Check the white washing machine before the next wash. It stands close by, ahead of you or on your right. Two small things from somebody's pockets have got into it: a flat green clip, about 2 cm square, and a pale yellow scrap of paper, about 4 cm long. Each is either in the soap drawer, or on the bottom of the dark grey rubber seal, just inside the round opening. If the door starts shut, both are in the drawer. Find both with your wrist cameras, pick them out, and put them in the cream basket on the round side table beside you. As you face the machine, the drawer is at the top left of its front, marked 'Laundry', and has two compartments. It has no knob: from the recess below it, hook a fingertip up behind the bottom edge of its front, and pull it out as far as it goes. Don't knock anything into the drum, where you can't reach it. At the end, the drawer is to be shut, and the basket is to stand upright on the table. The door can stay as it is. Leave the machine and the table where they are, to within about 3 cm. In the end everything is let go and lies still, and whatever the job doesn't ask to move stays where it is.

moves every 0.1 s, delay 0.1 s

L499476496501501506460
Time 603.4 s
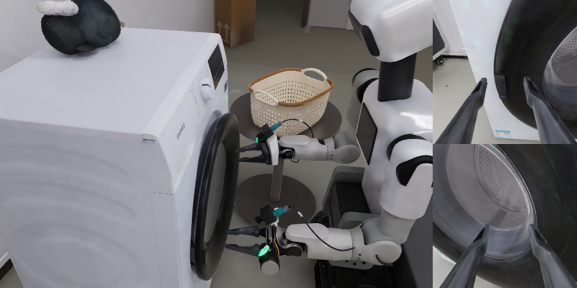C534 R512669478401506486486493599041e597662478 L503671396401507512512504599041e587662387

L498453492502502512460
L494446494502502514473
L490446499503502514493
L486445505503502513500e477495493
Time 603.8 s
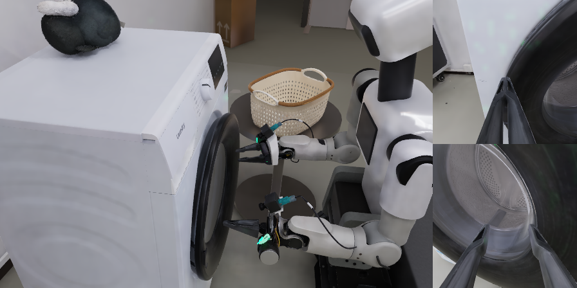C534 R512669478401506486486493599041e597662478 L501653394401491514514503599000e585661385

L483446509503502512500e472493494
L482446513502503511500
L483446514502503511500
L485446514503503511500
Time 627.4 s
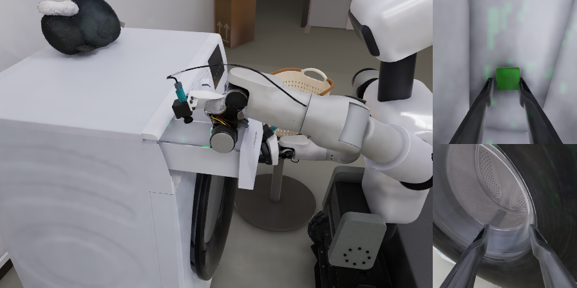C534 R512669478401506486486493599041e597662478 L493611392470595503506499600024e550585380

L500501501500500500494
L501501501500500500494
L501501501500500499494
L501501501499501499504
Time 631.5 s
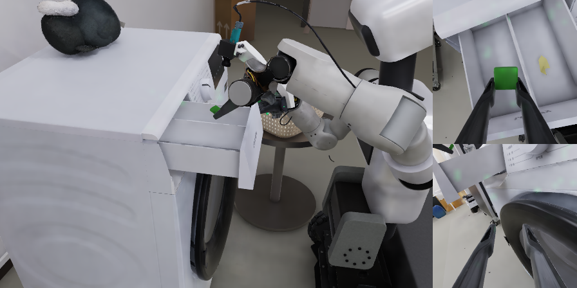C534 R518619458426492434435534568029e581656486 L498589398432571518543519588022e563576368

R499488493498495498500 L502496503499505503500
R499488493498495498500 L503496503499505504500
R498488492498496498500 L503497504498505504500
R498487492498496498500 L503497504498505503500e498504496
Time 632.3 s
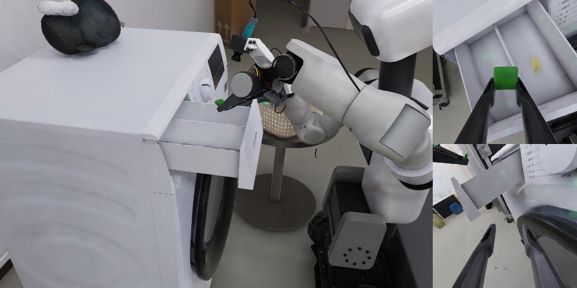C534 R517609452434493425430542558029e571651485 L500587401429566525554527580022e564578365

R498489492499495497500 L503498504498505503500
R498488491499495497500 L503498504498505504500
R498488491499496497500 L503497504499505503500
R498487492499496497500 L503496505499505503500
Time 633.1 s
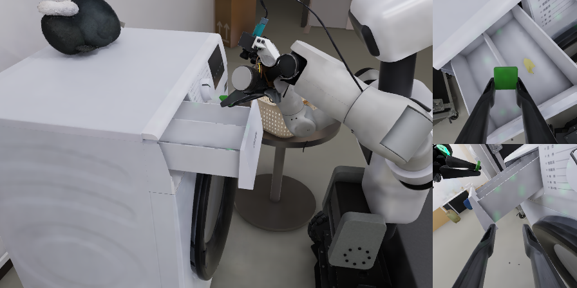C534 R515601446443497418428550548029e562643483 L502587404429563531562535570022e564578364

R497488491500495497500 L502497504499506503500
R497489490500495497500e491486503 L502497504499505503500
R498491492500496497500e494488505 L502499503499504503500
R498492493500497497500 L502499504498504503500e497505497
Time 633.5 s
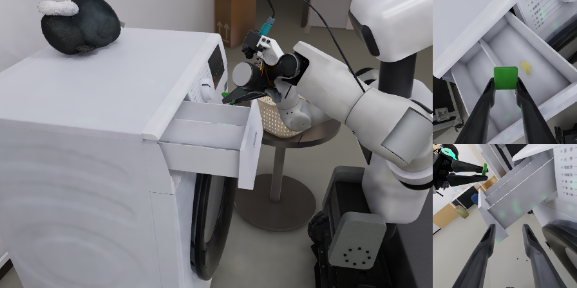C534 R514596442449500414427554543029e558637482 L503587406429561536566540564022e565578363

R498491491500496497500 L502498504498505503500e497505497
R498490489501495496500 L502499505498506503500
R497490489501495496500 L502498504498506504500
R497490489500495497500 L503498504498506503500
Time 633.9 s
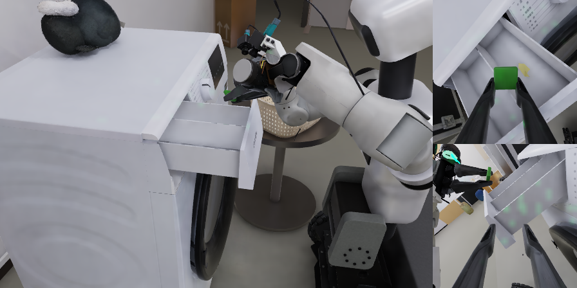C534 R513593438454503411428557539029e555632481 L504586408429559539569545557022e564579362

R499493492500497498500 L502499503499503502500
R499494492501497498500e496489503 L501499503499503503500
R498493490501496496500e496486503 L502498504499505503500
R497493490501496496500 L502499504498505503500
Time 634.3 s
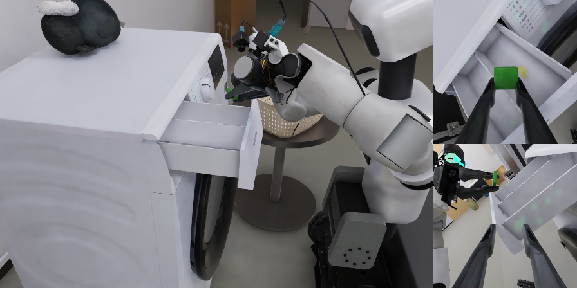C534 R512590434460505409428560535029e553627480 L505586409430557542571548552022e564580362

R498493490500496497500 L502499504498505503500
R499494490501496498500 L502499503499505502500
R499494492501497498500 L501498503499504502500
R499495494500498498500 L501498502499502502500
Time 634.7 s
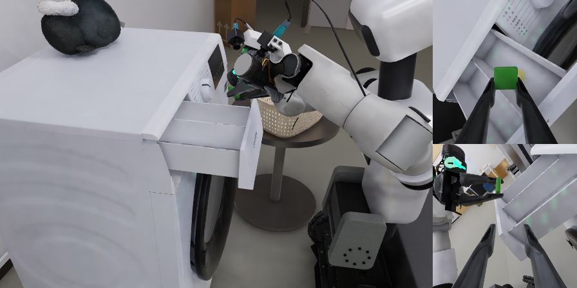C534 R511587431464508407429563532029e552622479 L506586411431556546573552545022e564580362

R499497494500498498500 L501499502499502502500
R499497493501497498500e499490503 L501499503499503502500
R500497493501497499500e499489503 L501498502500503502500
R498497495501499499500 L501498502500502502500
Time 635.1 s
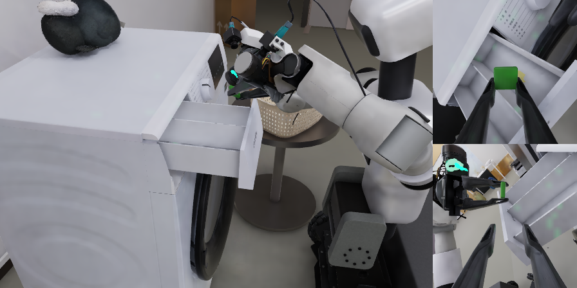C534 R510586428468509406430565530029e551619478 L506586412432555548573554542022e564580362

R499497495 L501499501499502502500
R500497495501498499500 L501499501
R499498496 L500499501500502501500
R500498496500498499500 L500499502
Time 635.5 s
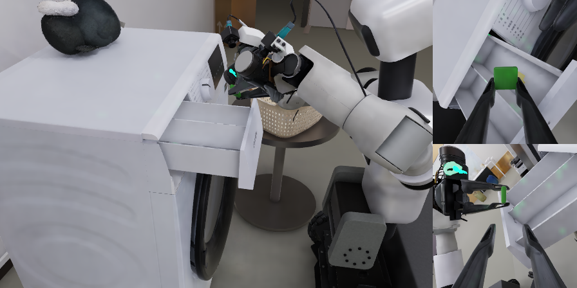C534 R510585426470511405431566529029e550617477 L506586412432554549573556539022e564580361

R500498496 L500499501500501501500
R500498496500499499500 L501498501499501502500
R500498496501498499500e500493503 L501499501499502501500
R500499496e500492504 L501498501
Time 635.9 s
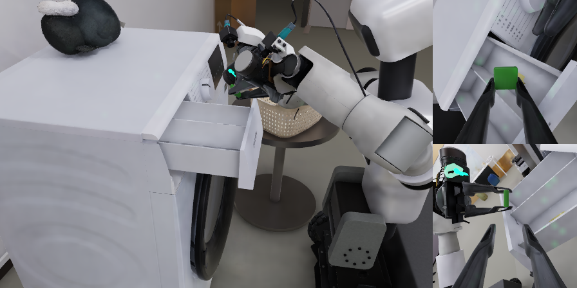C534 R510584425472511405431567528029e550615476 L506586413433554550573557537022e564580361

R498498498 L500498501500501501500
R499498497500499499500 L500499502500502502500
R500498496 L500499502
R500498496501499499500 L501500501499502501500
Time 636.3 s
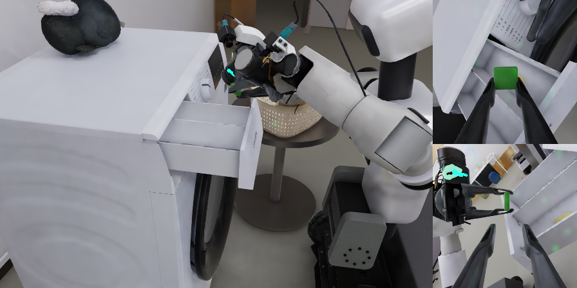C534 R509583423473512404432568527029e550612476 L506586413433553551573558536022e564580361

R500498496
R500499497500498500500 L501500501
hold
hold
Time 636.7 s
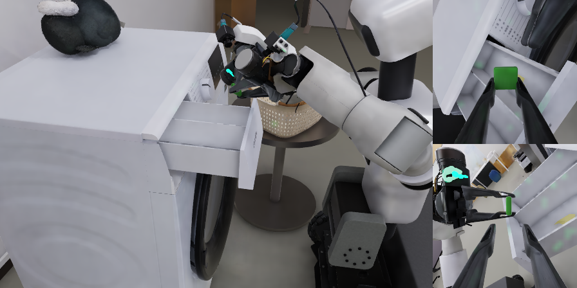C534 R509583422475513404432568527029e550611475 L507586413433553552573558534022e564580361

hold
hold
R500499497
R498499494
R497500493
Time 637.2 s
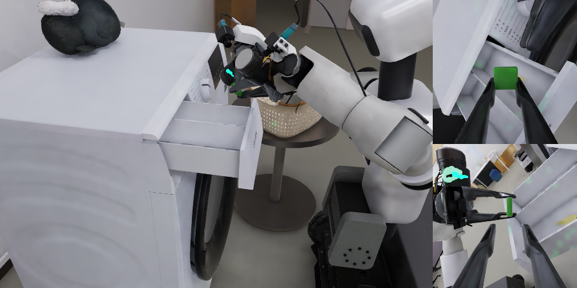C534 R509583421476513404432569526029e550611475 L507586414433553552573559534022e564580361

R498500495
R498500496
R498500495
R498501495
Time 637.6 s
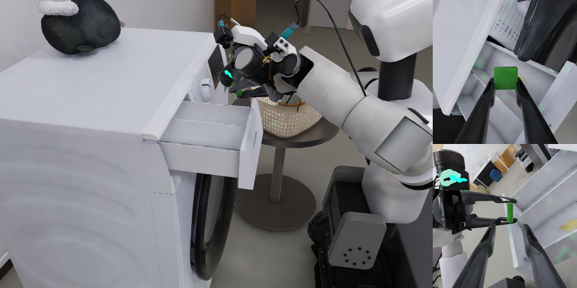C534 R508583419476512404432569526029e550609473 L507586414433553552573559534022e564580361

R498501496e500494502
R498500496e500494503
R497500498
R498500497
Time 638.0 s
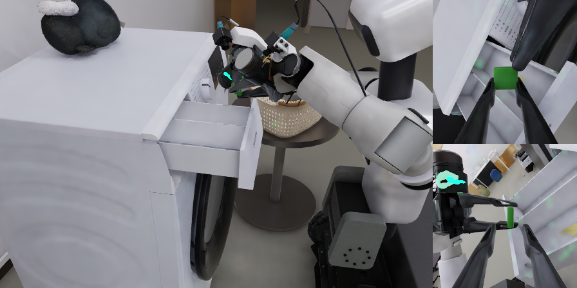C534 R507583418476513404432568526029e550608473 L507586414433553552573559534022e564580361

R498500496
R498500497
R498500497
R498501497
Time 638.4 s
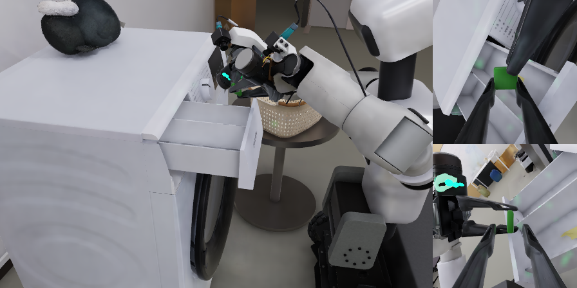C534 R507583416476512404432569526029e550607472 L507586414433553552573559534022e564580361

R499501497
R499500497
R498500496e501494501
R498500496e501493502
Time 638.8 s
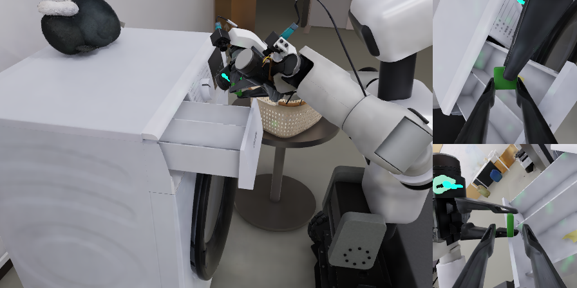C534 R506583415476512404432569526029e550606471 L507586414433553552573559534022e564580361

R497501500
R498500501500501500471
R499500501500501500471
R499500501500501500486
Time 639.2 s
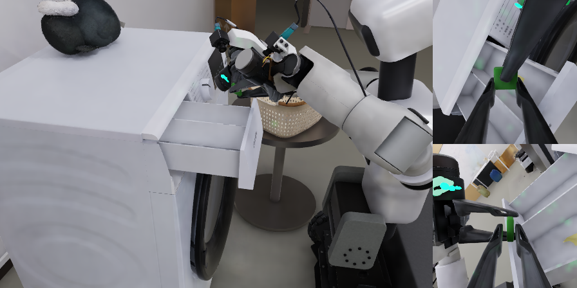C534 R506583414476512404432568526010e551604471 L507586414433553552573559534022e564580361

R498501501500501500495
R499501501500501500495
R499501501500501500495
hold
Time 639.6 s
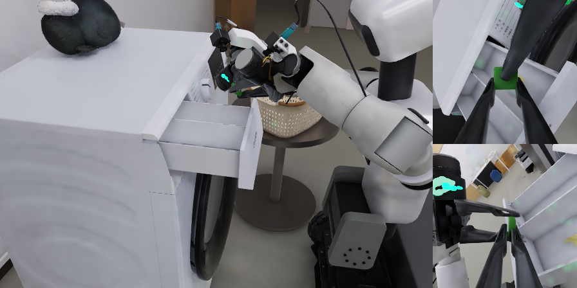C534 R506582414476512404432568526006e551604471 L507586414433553552573559534022e564580361

hold
hold
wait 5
L500500500500500500514
L500500500500500500510
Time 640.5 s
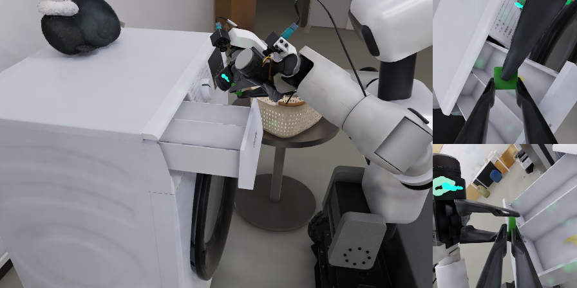C534 R506583414475512404432568526006e551604471 L507586414433553552573559534024e564580361

L500500500500500500505
hold
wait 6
R499499502501500500495e500498500
R497498508502502503495e500497504
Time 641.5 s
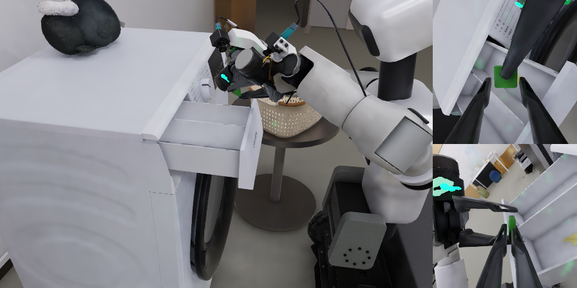C534 R506583414475513404432568527006e551604472 L507586414433553552573559534032e564580361

R495494517504504507495e501495511
R492493527506506510495e501493516
R491491535508507512495e503492521
R490490542511509513495e505490524
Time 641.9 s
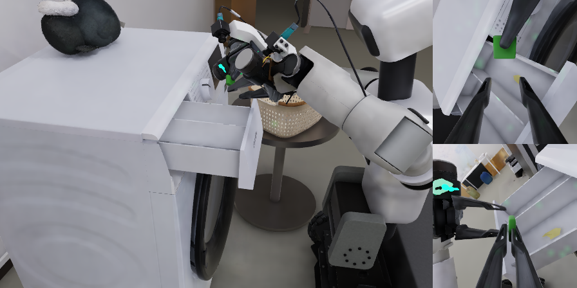C534 R503581423467516407428559536006e551602477 L507586414433553552573559534032e564580361

R491488550513511515495e507489528
R493487557514513515495e510489532
R496488563515514515495e514489535
R500488569517515514495e518489536
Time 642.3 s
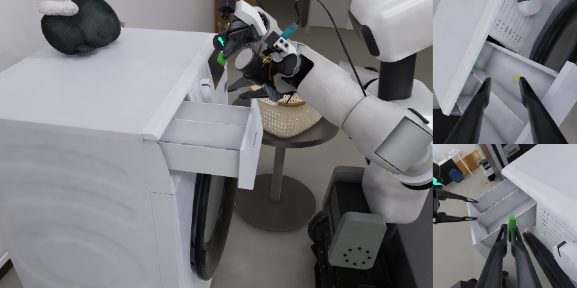C534 R499577445447524418426534558006e555598489 L507586414433553552573559534032e564580361

R504490575519517513495e522490536
R509491578519518511495e526492535
R515494580519519509495e530494534
R521496581519520507495e534497532
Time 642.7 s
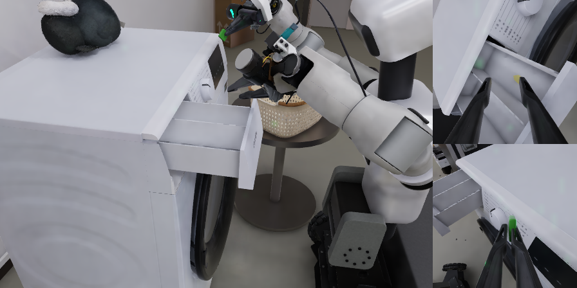C534 R502573477425533443440503580006e565595504 L507586414433553552573559534032e564580361

R527500581518520504495e536500529
R533504579516520501495e538503526
R538508575514520499495e539506523
R542512570513520498495e539509519
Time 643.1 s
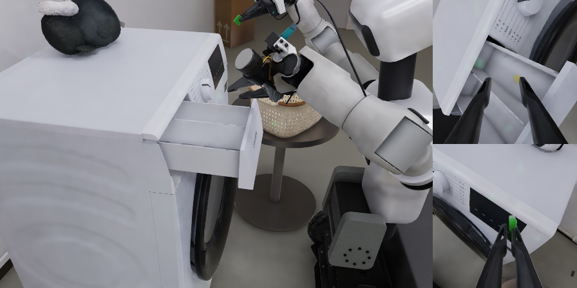C534 R514575511411540477466479592006e580595516 L507586414433553552573559534032e564580361

R544515564511518497495e538512515
R545519557508517495495e535513511
R545521550506516494495e532514508
R542521542505513494495e529514505
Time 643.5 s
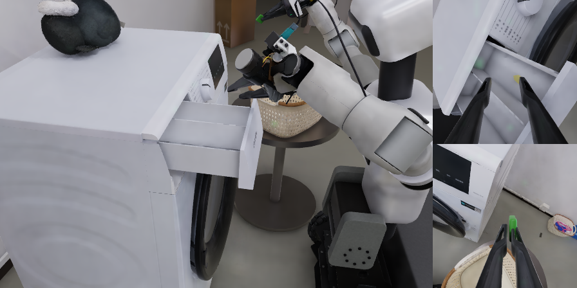C534 R532582537412547507490467594006e595600522 L507586414433553552573559534032e564580361

R538521534504511495495e525514503
R533519527502510495495e521513501
R527517520501508496495e516510500
R519512514501505497495e512508499
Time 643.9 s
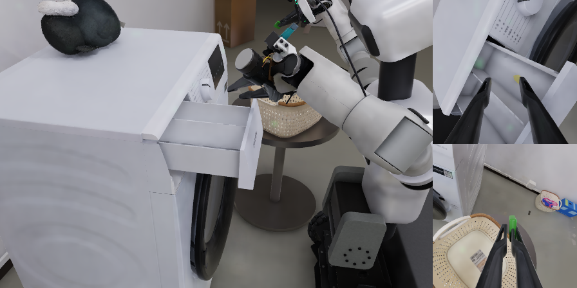C534 R547591551418553523502463593006e605605523 L507586414433553552573559534032e564580361

R511507508501503498495e506504500
R505503503e503502500
hold
hold
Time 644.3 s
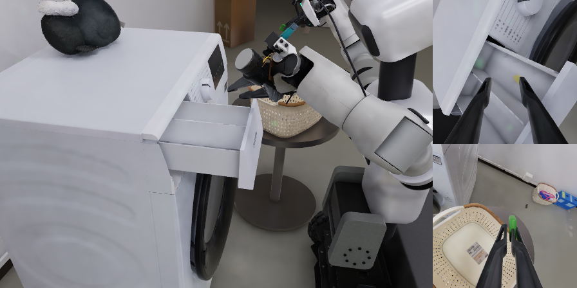C534 R551594553421555526504462592006e608607523 L507586414433553552573559534032e564580361

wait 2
R497505500499500498495e499499500
R488520499496500493495e497499500
R479541498492500486495e493498501
R477562497489502480495e491498501
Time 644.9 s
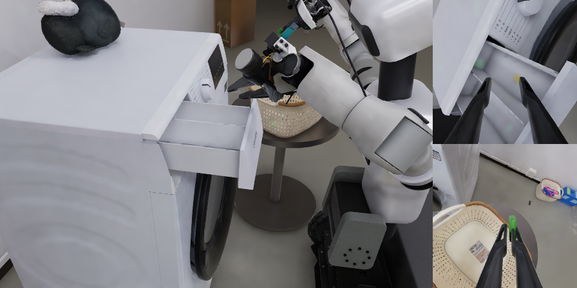C534 R548600553425561524502466594006e607607523 L507586414433553552573559534032e564580361

R483579498488504475495e490499501
R494591498489506472495e489501501
R509597499491509471495e489503501
R525594500494510471495e491505501
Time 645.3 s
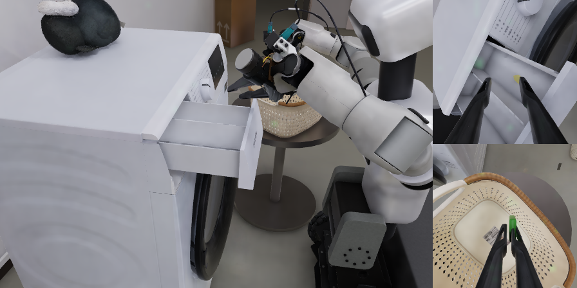C534 R543634553453587517500481598006e603607523 L507586414433553552573559534032e564580361

R538584501497510473495e492506501
R542569501499508476495e494506500
R538549501500506481495e495505500
R525528501500503489495e497504500
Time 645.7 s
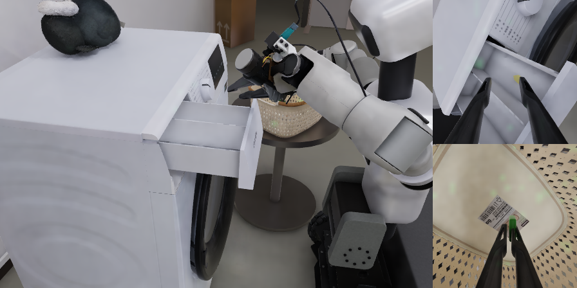C534 R557666553489598517508484598006e600609524 L507586414433553552573559534032e564580361

R510511500500501496495e499502500
R502502499
R499500499
hold
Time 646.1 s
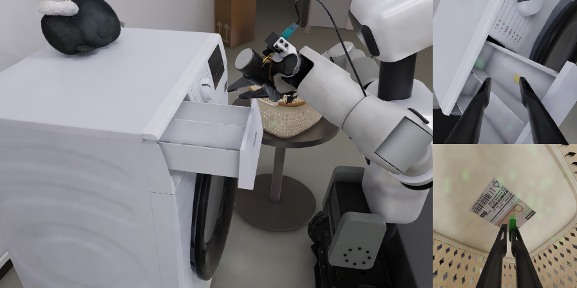C534 R562671553496598517508483598006e600610524 L507586414433553552573559534032e564580361

hold
R500500500500500500523
R500500500500500500523
R500500500500500500516
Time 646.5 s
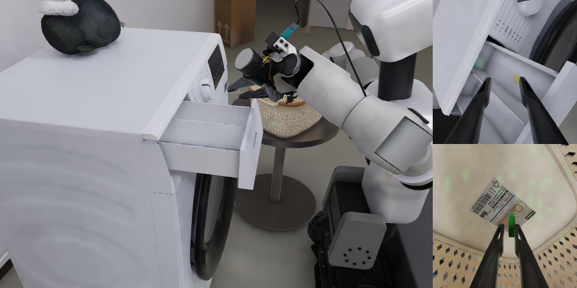C534 R562671553496598517509483598019e600610524 L507586414433553552573559534032e564580361

hold
hold
hold
hold
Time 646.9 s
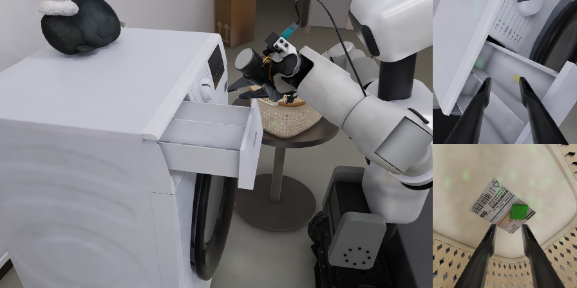C534 R562671553496598517509483598027e600610524 L507586414433553552573559534032e564580361

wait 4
R495495500500499502500e499500500
R482481499499497507500e500498500
R467461498499495515500e502496500
R459440499500493521500e505494500
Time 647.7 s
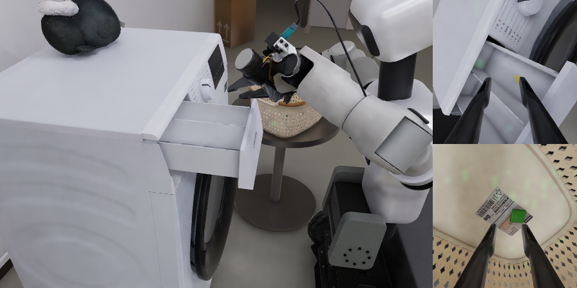C534 R557665553488598516507485599027e600609524 L507586414433553552573559534032e564580361

R460422499502490526500e507494500
R469409500506490529500e510494499
R484403500508491529500e511496499
R500405501510492528500e511498499
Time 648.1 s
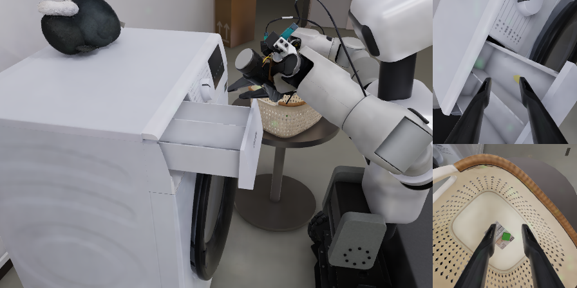C534 R543631552452586517499480598027e603607523 L507586414433553552573559534032e564580361

R514415502512494527500e512500499
R522430503512497523500e511501499
R523449503509499517500e507502499
R516470501505500510500e504502500
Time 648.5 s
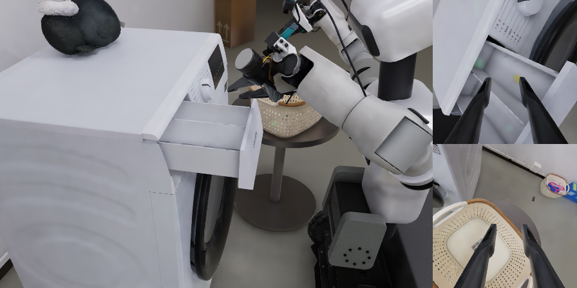C534 R548599553424561524502465594027e607607523 L507586414433553552573559534032e564580361

R507488500502500505500e502501500
R502498500
hold
hold
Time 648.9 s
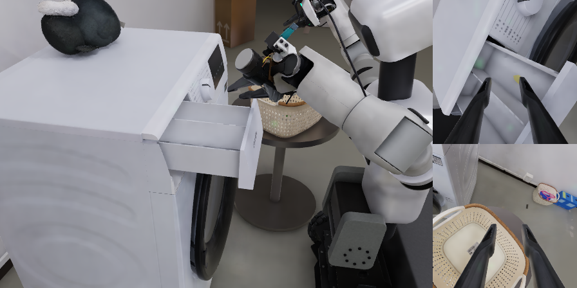C534 R551593553420555526504462593027e608607523 L507586414433553552573559534032e564580362

hold
L496500499501497498500e498499503
L487504497503489492500e495497510
L478510495506478485500e490495518
L475515494507470480500e487495526
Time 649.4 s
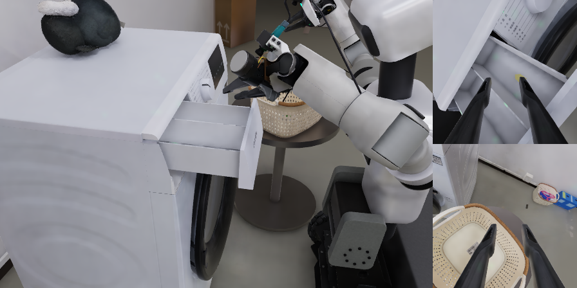C534 R551594553420555526504462592027e608607523 L503587413432557546573551546032e562579365

L478519495508466475500e485495531
L485521498509465473500e486497534
L494520503509468474500e488500534
L501517509509473477500e490501530
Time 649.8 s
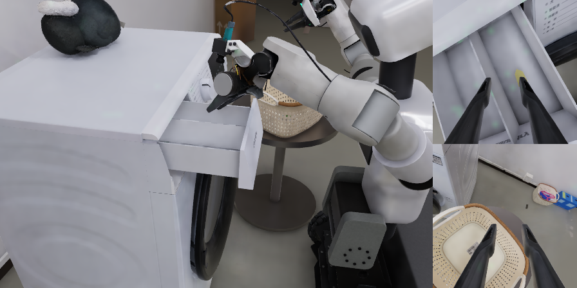C534 R551594553420555526504462592027e608607523 L496594411440577522553517583032e557578377

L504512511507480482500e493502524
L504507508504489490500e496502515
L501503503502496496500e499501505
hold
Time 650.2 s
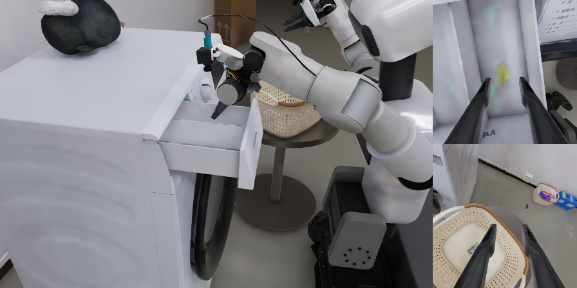C534 R551594553420555526504462592027e608607523 L497598415454587516532500595032e554578386

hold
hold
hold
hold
